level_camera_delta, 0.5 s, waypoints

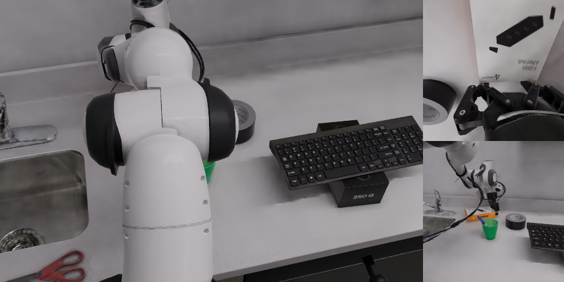R -119 859 978, 4 98 18, -72 -10 69, 82. Camera 874, 1 72 69, 100 -1 0

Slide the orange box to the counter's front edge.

R423497449504452499499
